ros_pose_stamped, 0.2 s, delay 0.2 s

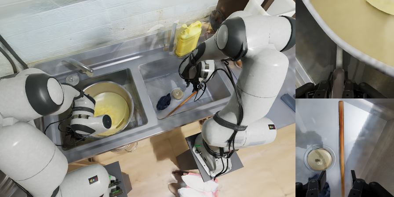R 383 -398 154, -14 9 -99, -93 -35 10, 50. L 312 425 187, 19 75 -63, -59 -43 -69, 23. Camera -31 50 1196, 38 -13 -92, -32 -95 0
right_pose: {position: {x: 0.3826, y: -0.3977, z: 0.1536}, orientation: {x: 0.818, y: -0.569, z: -0.082, w: 0.005}}
right_gripper: {position: 0.0498}
left_pose: {position: {x: 0.3120, y: 0.4252, z: 0.1871}, orientation: {x: -0.843, y: 0.325, z: 0.049, w: 0.427}}
left_gripper: {position: 0.0229}

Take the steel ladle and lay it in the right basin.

right_pose: {position: {x: 0.3679, y: -0.3270, z: 0.2972}, orientation: {x: 0.780, y: -0.618, z: -0.090, w: -0.029}}
right_gripper: {position: 0.0505}
left_pose: {position: {x: 0.3296, y: 0.4364, z: 0.2726}, orientation: {x: -0.879, y: 0.341, z: 0.146, w: 0.301}}
left_gripper: {position: 0.0003}
